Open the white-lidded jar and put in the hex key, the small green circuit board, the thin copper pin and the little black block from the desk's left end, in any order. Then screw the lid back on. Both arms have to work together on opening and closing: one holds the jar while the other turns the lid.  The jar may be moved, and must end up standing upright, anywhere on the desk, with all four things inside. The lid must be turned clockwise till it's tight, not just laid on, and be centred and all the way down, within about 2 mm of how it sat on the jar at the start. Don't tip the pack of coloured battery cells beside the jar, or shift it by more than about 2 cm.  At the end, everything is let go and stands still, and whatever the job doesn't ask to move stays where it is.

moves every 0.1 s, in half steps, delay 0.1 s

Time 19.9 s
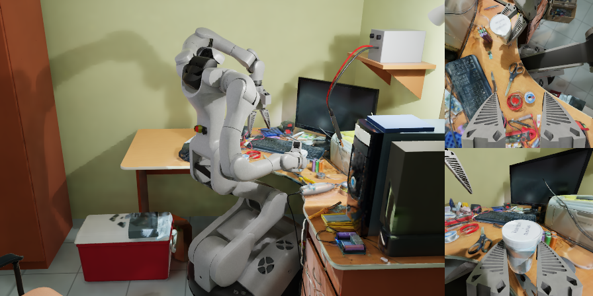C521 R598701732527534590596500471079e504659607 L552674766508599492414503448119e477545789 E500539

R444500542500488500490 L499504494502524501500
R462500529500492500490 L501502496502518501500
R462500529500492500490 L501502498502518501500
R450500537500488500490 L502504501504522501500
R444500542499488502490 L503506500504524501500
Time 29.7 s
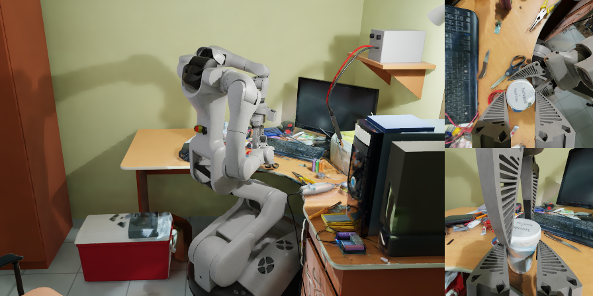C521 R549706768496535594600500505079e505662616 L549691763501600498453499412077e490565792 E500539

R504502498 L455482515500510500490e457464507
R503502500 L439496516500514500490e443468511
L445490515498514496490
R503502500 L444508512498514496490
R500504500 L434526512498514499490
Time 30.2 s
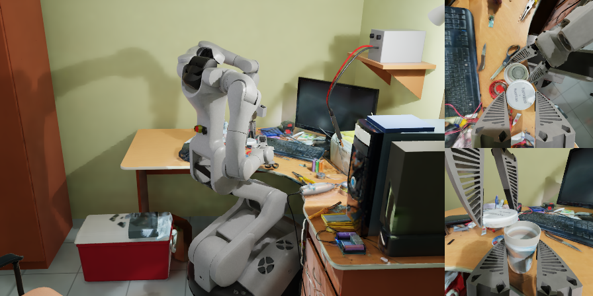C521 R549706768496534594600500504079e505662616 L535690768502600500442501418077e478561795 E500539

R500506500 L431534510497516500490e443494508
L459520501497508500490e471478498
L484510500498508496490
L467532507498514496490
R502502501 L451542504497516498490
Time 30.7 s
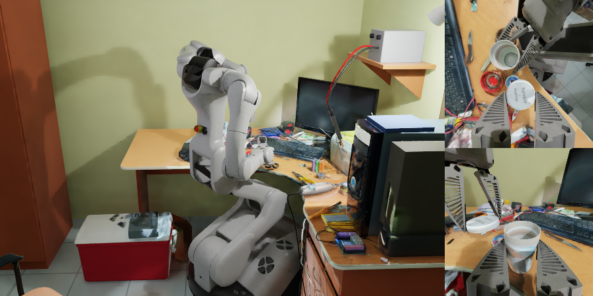C521 R549707767496535594600500504079e505662616 L522699773500600500433501425077e467562797 E500539

L470524496496510499490e476494499
L478526495497508498490e488494499
L485534506498508496490
L480534500497508498490
L490520497
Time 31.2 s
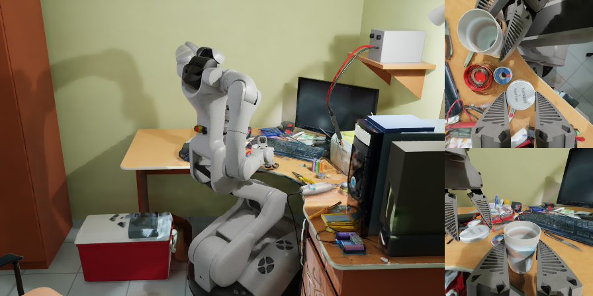C521 R549707768496535594600500504079e505662616 L513709775501600499428500431077e462564798 E500539

L497518495
L498524493
L497526495
L497522495
L498518496
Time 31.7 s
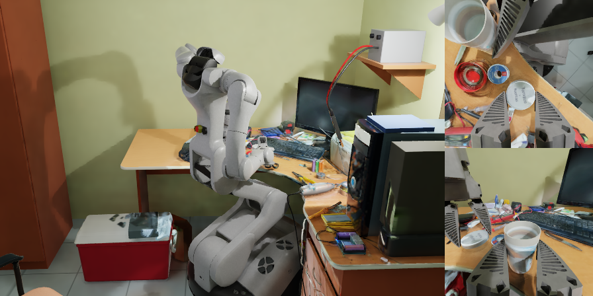C521 R549707768496535594600500504079e506662616 L512714775501600499427500431077e462567799 E500539

L501512496
L501512496
L501512496
L501514496
L501512496
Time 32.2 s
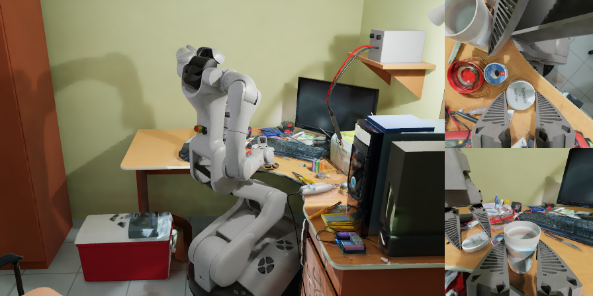C521 R549707768496535594600500504079e506662616 L511717775501600499427500431077e463569799 E500539

L501506496
L504502495
L504500495
L502500497
L502500497
L504500495
L502500497
L502500497
L502500497498502499526
L502500497498502499526
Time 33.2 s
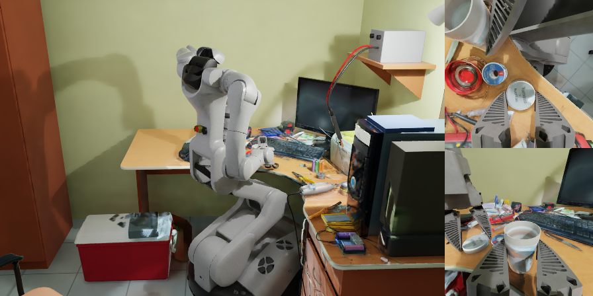C521 R549707768496535594600500504079e506662616 L511718775501600499427500432078e463570799 E500539

L502500497498500499523
L504498495
L502498497
L502498497
hold
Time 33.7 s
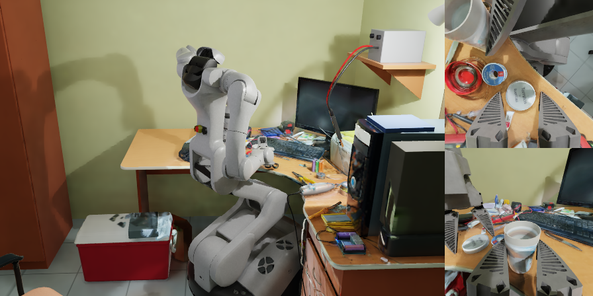C521 R549707768496535594600500504079e506662616 L511718774502600498427500432101e462568799 E500539

L512462497
L524422496497500498500
L550414498493500492500
L572424499491498488500
L591434495488498486500
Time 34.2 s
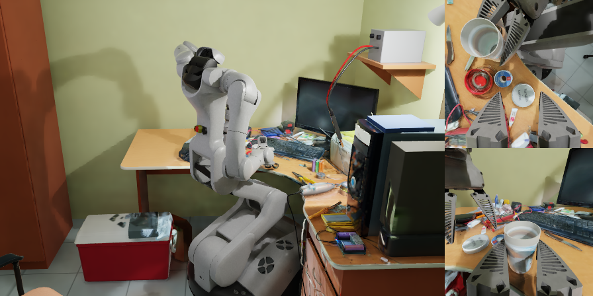C521 R549707768496535594600500504079e506662616 L521703773506600493427500432101e459562798 E500539

L592440493487498484500
L593442492487498484500
L594444490486496486500
L580454492487498487500
L565466492489498491500e512504501
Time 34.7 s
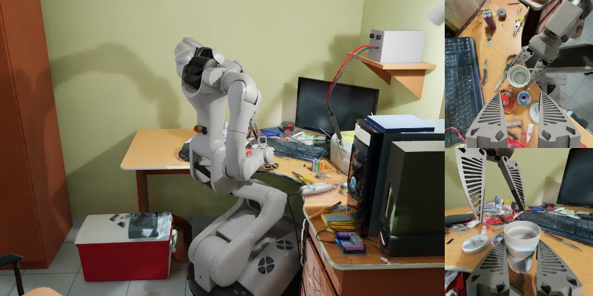C521 R549707768496535594600500504079e506662616 L544688771520596482428501430101e460557796 E500539

L559470490491498493500
L557492489488498493500
L566502488487500490500
L554508489491500493500
L550522488489498494500
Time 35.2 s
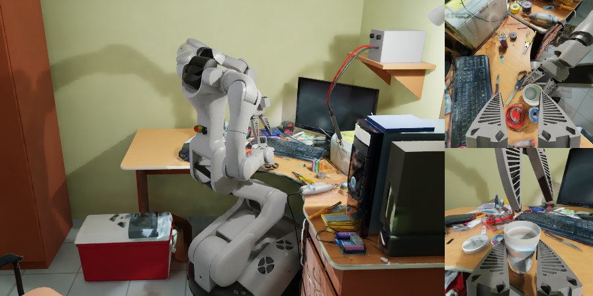C521 R549707768496535594600500504079e506662616 L561684769528592473429501429101e466560797 E500539

L557536489491498493500
L557544489491498493500
L557546486489500491500
L556546488489500491500
L556546488489498491500
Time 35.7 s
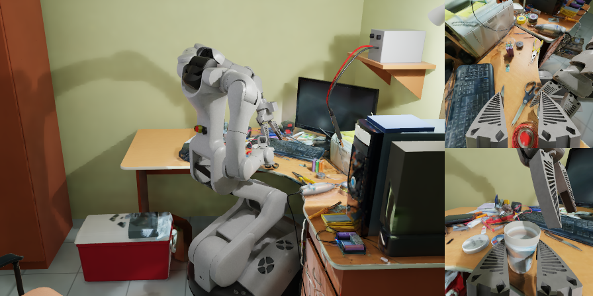C521 R549707768496535594600500504079e506662616 L576692767536587466430500428101e476567797 E500539

L533532490494498495500
L533534490492500497500
L551536490491500493500
L554544486491498493500e538558494
L531532486492498497500e521542496
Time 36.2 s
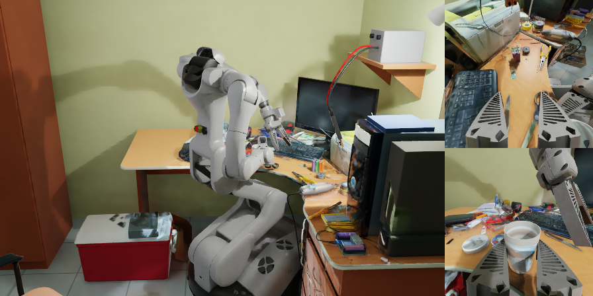C521 R549707768496535594600500504079e506662616 L590699766543581460431501427101e484576796 E500539

L519536489494500498500
L529530492495500496500
L530528491495500496500
L525524491495500496500
L519520492
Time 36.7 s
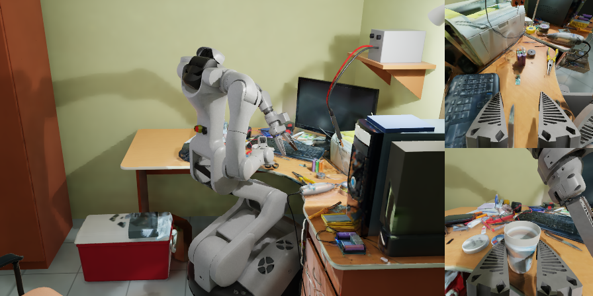C521 R549707768496535594600500504079e506662616 L597705765546578457432500427101e490584795 E500539

L513516493496500499500
L512510491
L511510493
L511510493497500498500
L511510493
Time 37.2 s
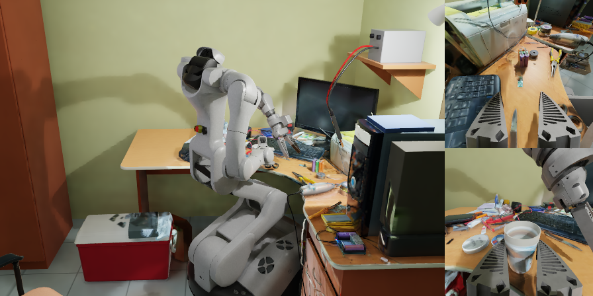C521 R549707768496535594600500504078e506662616 L601708765547577456432500427101e493588793 E500539

L508512493
L508508493
L502504494
L499502494
L499500494
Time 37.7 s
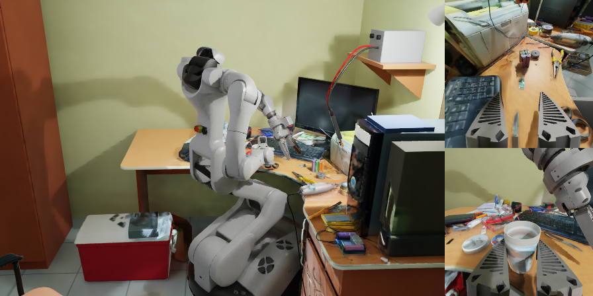C521 R549707768496535594600500504078e506662616 L602709764547576456432499427101e495590792 E500539

L499500494
L499502494
L501502496
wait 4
L511508489498502499460
L525516474498502499460
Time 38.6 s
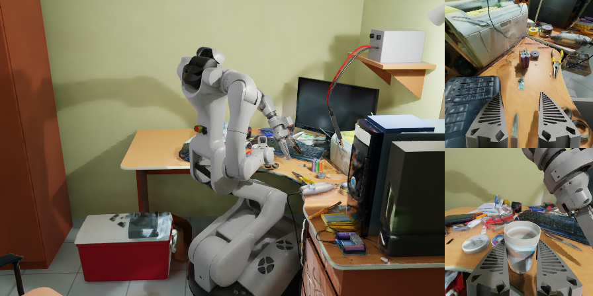C521 R549707768496535594600500504078e506662616 L603710763547576455432499427081e496591791 E500539

L532522466500502500460
L530520468500502500479
L518514481500502500490
L514514486
L515514484
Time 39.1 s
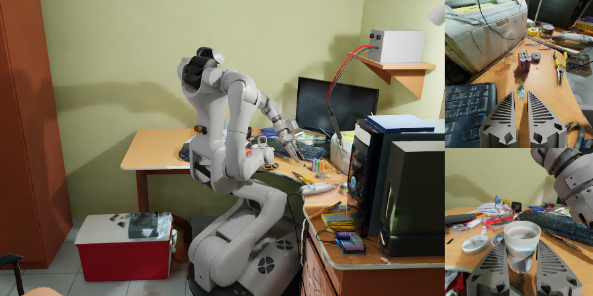C521 R549707768496535594600500504078e506662616 L609714757547576454431499428035e502594787 E500539

L514514483
L507514491
L504514498
L502510501
L499508502
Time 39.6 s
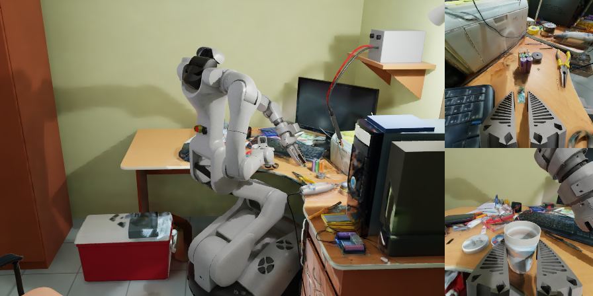C521 R549707768496535594600500504078e506662616 L611717755547575454431499428035e505597785 E500539

L496510502
L493510505
L492510507
L491510508
L491510508
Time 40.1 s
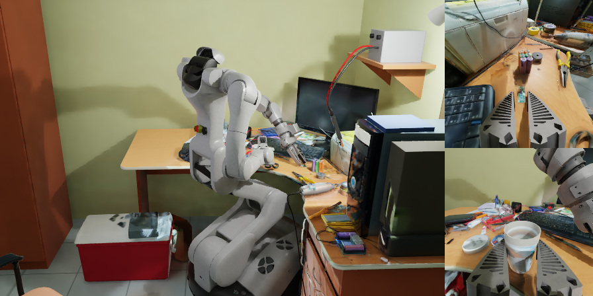C521 R549707768496534594600500504078e506662616 L611717755547575453431499428035e504598785 E500539

L491510508
L491510508
L491510508
L492510507
L492510507
L492510507
L492510507
L492510507
L492510507502502501495
L492510507502502501495
L492510507503500502492
L494510508503500502492
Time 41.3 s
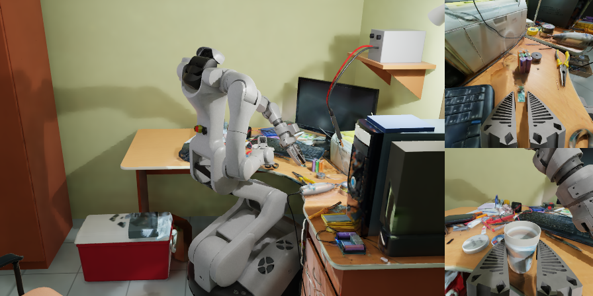C521 R549707768496534594600500504078e506662616 L610717755547574452430499429029e504598785 E500539

L494510508503500502492
L500500500500500500500 B500500500
L500500500
L505504494
L506502492
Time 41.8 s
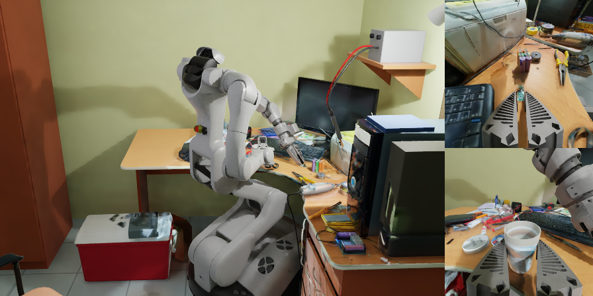C521 R549707768496534594600500504078e506662616 L610717756547574452430499429020e504598785 E500539

L498494496
L503496490
L507498495e505496497
L505498497
L503498502
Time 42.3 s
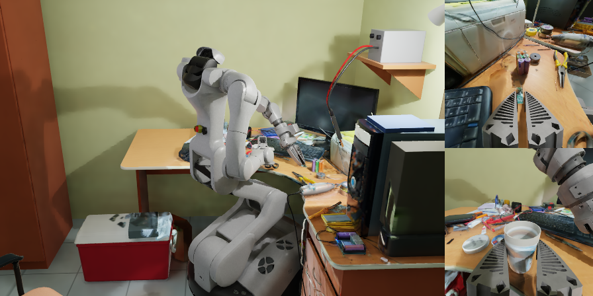C521 R549707768496534594600500504078e506662616 L610717754547574452430499429020e504598785 E500539

L503498502
L503498502
L503498502502500501516
L502498501502500501516
L502500501500500500508
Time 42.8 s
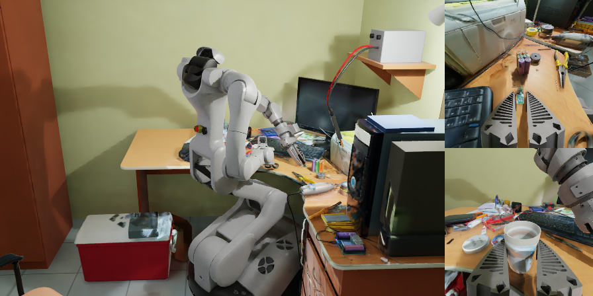C521 R549707768496534594600500504078e506662616 L611716754547575452430499429034e505597785 E500539

hold
L498500499
hold
L488480508502500501500
L477460523
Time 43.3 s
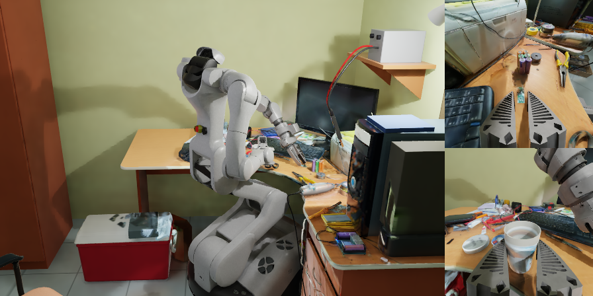C521 R549707768496534594600500504078e506662616 L610715754546575452429499429035e504596786 E500539

L478464534
L484480530503498502500
L484492520
L488492516
L487496513
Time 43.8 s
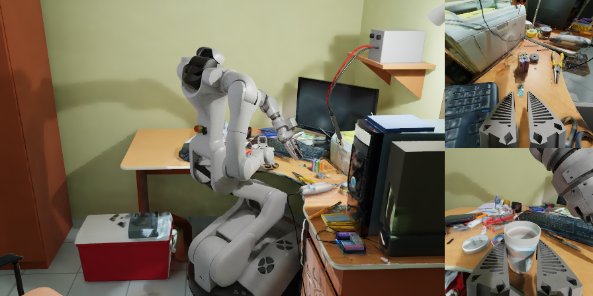C521 R549707768496534594600500504078e506662616 L606710760546576454430499429035e499591789 E500539

L487498513502498501500
L487498513
L490498515
L493500512
L495502506
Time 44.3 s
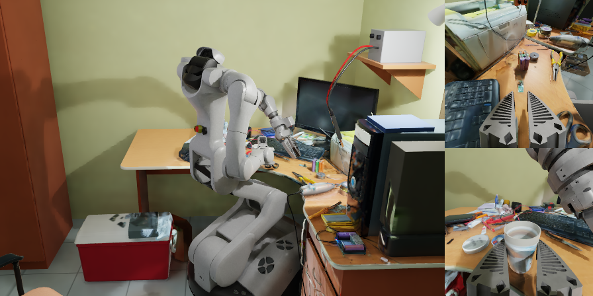C521 R549707768496534594600500504078e506662616 L604709762546576454431499428035e497590791 E500539

L498502503
hold
L498502503
L498502503
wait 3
L511508489
L524516476
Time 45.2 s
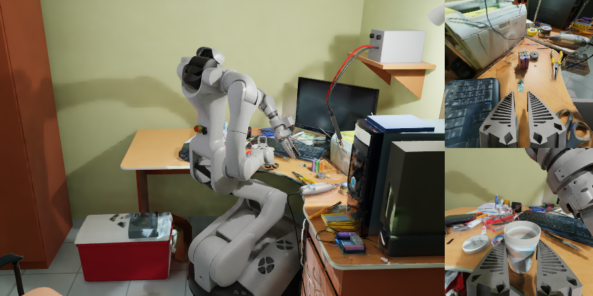C521 R549707768496534594600500504078e506662616 L604710762546576454430499428035e498590790 E500539

L529522470503500500500
L528520471
L519514479
L515514484
L514516488
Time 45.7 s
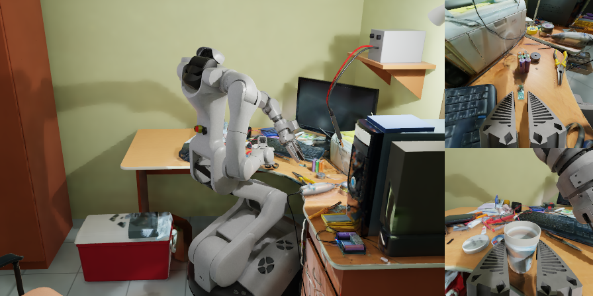C521 R549707768496534594600500504078e506662616 L609714756546577455430500429035e503593787 E500539

L511512489
L505512494
L504512498
L503508500
L501506498
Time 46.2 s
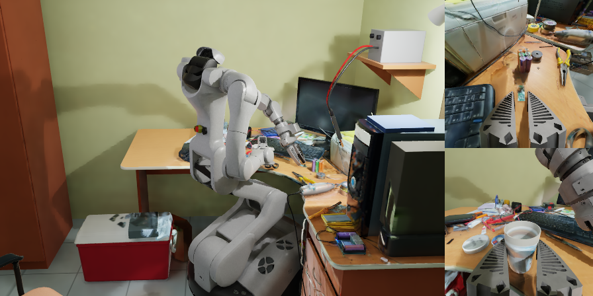C521 R549707768496534594600500504078e506662616 L610717756546577456430500428035e505595785 E500539

L500506500
L498506503
L496506505
L496506505
L495506506
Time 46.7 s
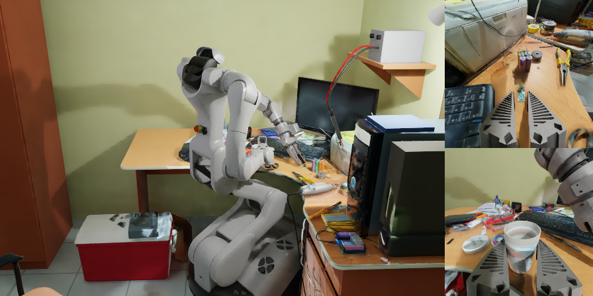C521 R549707768496534594600500504078e506662616 L610717756546576455430500428035e504596785 E500539

L496506505
L496506505
L496506502
L496506502
L496506502
L498506503
L498506503
L496506502
L496506502500502500495
L496506502500502500495
L496506505500500500492
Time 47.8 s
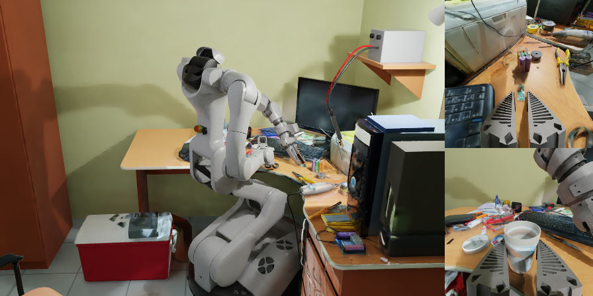C521 R549707768496534594600500504078e506662616 L609717756546576454429500429031e504596785 E500539

L498506506502498501492
L499506507502498501492
L500500500500500500500
L500500500500500500504
L497498500
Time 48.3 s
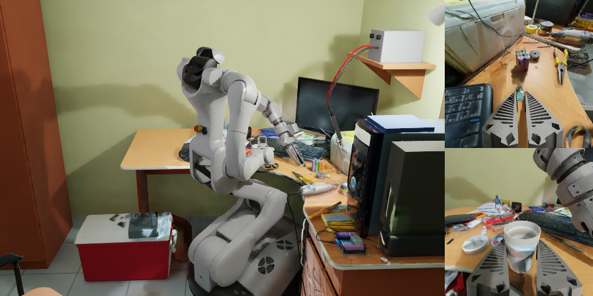C521 R549707768496534594600500504078e506662616 L609717755546576454429499429021e504596785 E500539

hold
hold
L502498501500500500495
L502500501500500500495
L500500500500500500492
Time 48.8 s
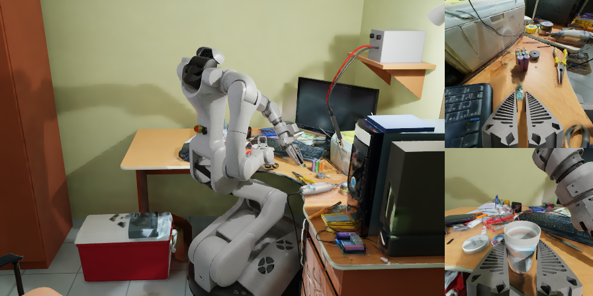C521 R549707768496534594600500504078e506662616 L608717755545576453429499429019e504596786 E500539

L499500502500500500492
L499500502500500500493
L499500502500500500494
L499500502500500500495
L497500500500500500495
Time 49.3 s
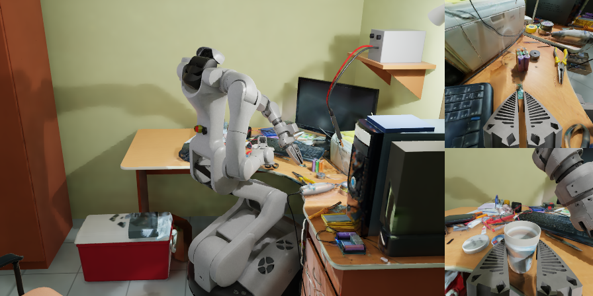C521 R549707768496534594600500504078e506662616 L608717756546576454429499429014e503595787 E500539

L489474504500500500506
L480448509
L478440515
L475446516
L484468510
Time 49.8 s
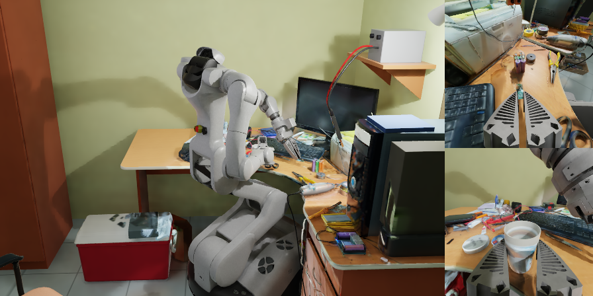C521 R549707768496534594600500504078e506662616 L603707757545576454429499430014e498589790 E500539

L498486506
L502498501500498500495
L500500500500498500495
hold
hold
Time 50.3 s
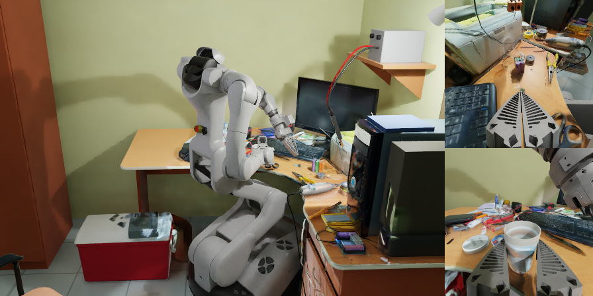C521 R549707768496534594600500504078e506662616 L602706758546576454429500429000e495587792 E500539

hold
hold
L500500500500500500536
L500500500500500500536
L500500500500500500520
hold
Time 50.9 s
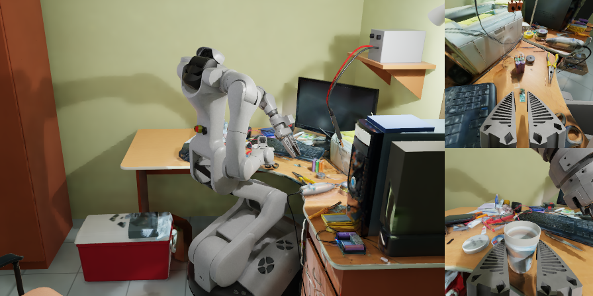C521 R549707768496534594600500504078e506662616 L602705758546576454429500429034e495587792 E500539

hold
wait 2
L499506507
L499512514497500500500
L499514514
L500512510
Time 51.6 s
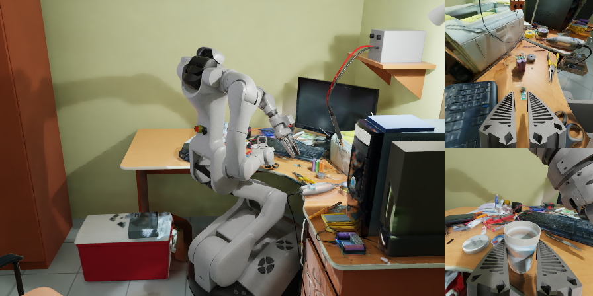C521 R549707768496534594600500504078e506662616 L602707760546576454430499429034e496588792 E500539

L501510508
L502506504
L502506504500500500500
L499508507
L499508507
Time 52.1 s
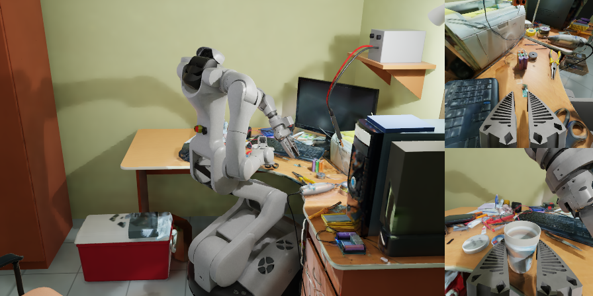C521 R549707768496534594600500504078e506662616 L602709763546576454430498428034e496589791 E500539

L502504501
hold
hold
hold
hold
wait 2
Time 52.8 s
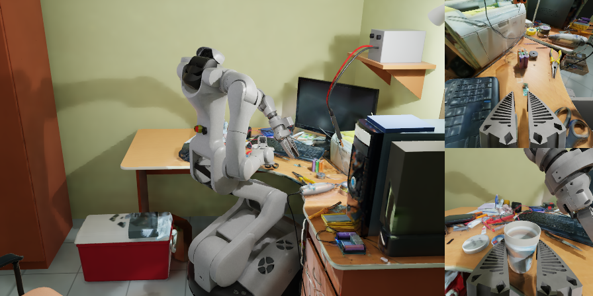C521 R549707768496534594600500504078e506662616 L602710763546576454430498429034e496590791 E500539

hold
L489500504500498500500
L477500507
L474500510
L480500509500498500500
L484500508
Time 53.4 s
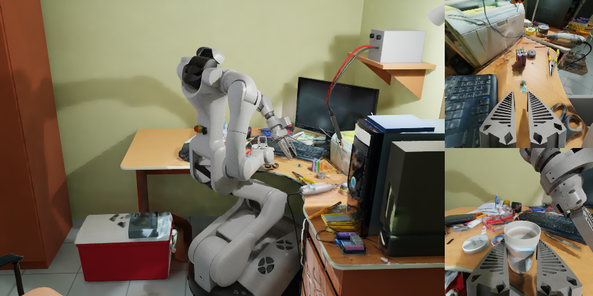C521 R549707768496534594600500504078e506662616 L598710764546576454431498428034e493589793 E500539

L488500506
L489498504501498498500
L488498503
L486500504
L491500505
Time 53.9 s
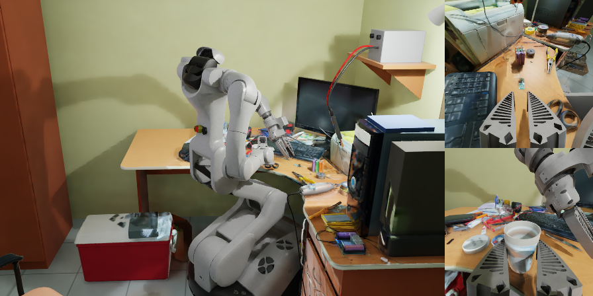C521 R549707768496534594600500504078e506662616 L595710765547576454431499427034e490589795 E500539

L495500503
hold
hold
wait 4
L514506486
L528512471
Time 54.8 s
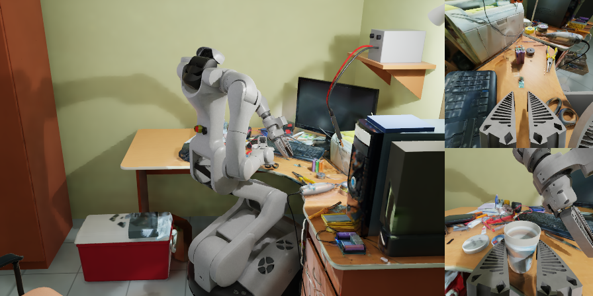C521 R549707768496534594600500504078e506662616 L595710764547576455431499427034e490589794 E500539

L533518465
L528520468
L517514478
L514514483500500503500
L515514484
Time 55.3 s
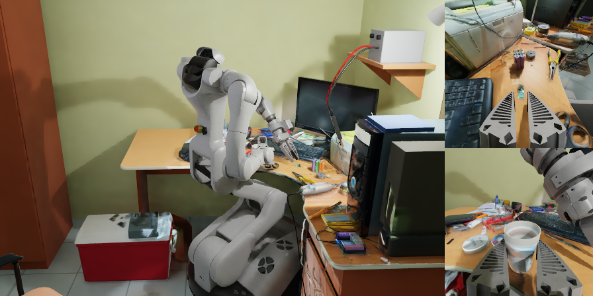C521 R549707768496534594600500504078e506662616 L602713757547576454431500428034e496591791 E500539

L515512484
L507510491
L501512498
L500516500
L500512500
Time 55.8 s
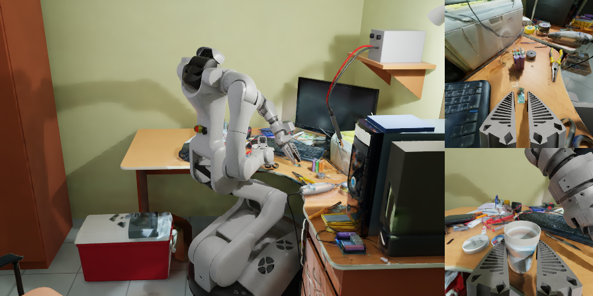C521 R549707768496534594600500504078e506662616 L603715755546576455431499428034e498593790 E500539

L500510500
L499510504
L496508505
L493506505
L493506505
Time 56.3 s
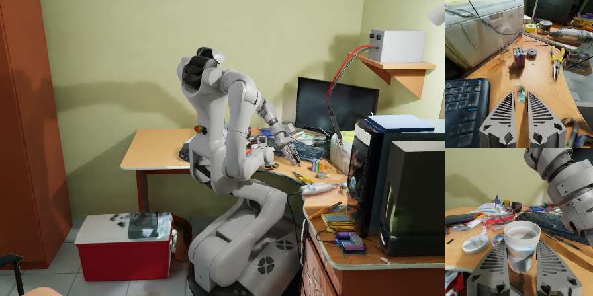C521 R549707768496534594600500504078e506662616 L603717756547576455431500428034e499594789 E500539

L493506502
L496504502
L496504502
L496504502
L496504502
L496504502
L496504502
L497504500
L497504500
L496504502500502500495
L496504502500502500495
L498504503500500500492
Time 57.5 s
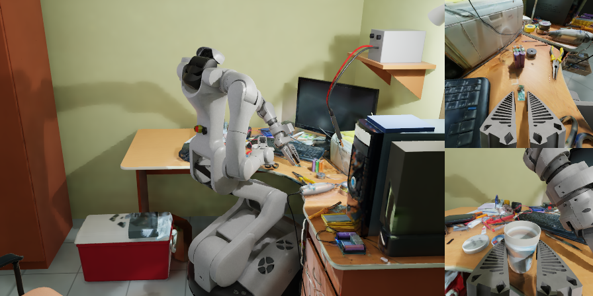C521 R549707768496534594600500504078e506662616 L602717756547575454430499428030e498595790 E500539

L499504504502498501492
L499504504502498501492
L499504507502498501492
L500502510502498501492
L499500507502498501493
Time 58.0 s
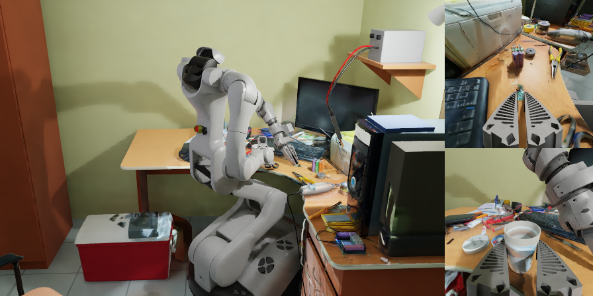C521 R549707768496534594600500504078e506662616 L602717756546575453430499428015e498595790 E500539

L499500507500498500494
L499500504500500500494
L500500503500500500495
L502500501500500500506
hold
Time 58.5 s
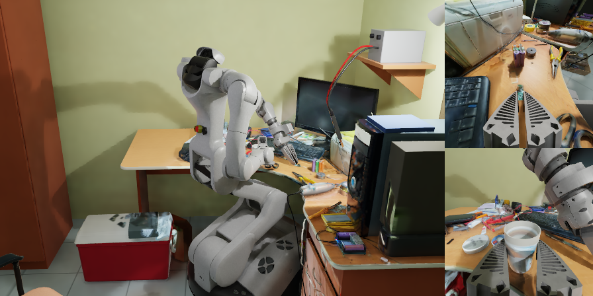C521 R549707768496534594600500504078e506662616 L602717757546576454430499428014e497594790 E500539

L500500500
L495484503
L491468505
L483450509
L473444509
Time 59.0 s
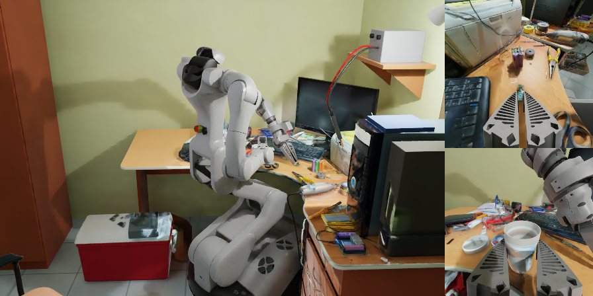C521 R549707768496534594600500504078e506662616 L599712757546576454430499429014e495591792 E500539

L477452510
L485462509
L493478505
L499490502
hold
